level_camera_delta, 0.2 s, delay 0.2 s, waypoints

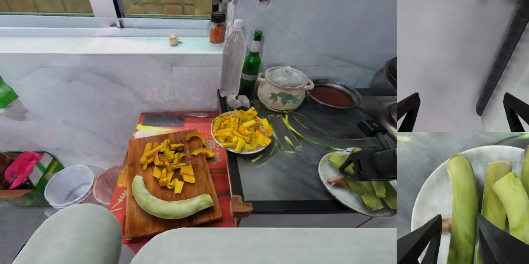R 406 447 294, -12 90 42, 99 10 7, 36. L -319 893 -2, 0 100 0, 97 0 25, 89. Base. Camera 508, 0 71 70, 100 0 0

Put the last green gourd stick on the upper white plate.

R500501499500500500500 L500500500500500499500 B500500500
